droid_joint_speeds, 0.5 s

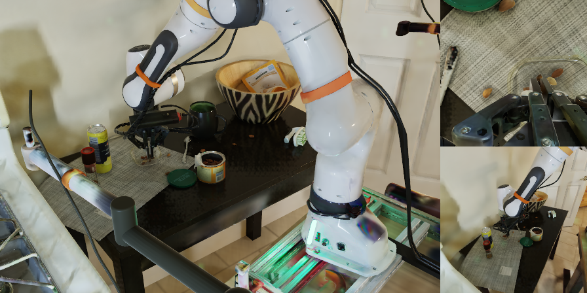R joints 10 34 -4 -112 3 147 33, 612 68 32, 0 0 -100, 49 87 -1, 8. Camera -450 852 845, 59 -61 -52, -72 -69 0

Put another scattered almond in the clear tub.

[0.00, 0.00, 0.00, 0.00, 0.00, 0.00, 0.00, 0.79]
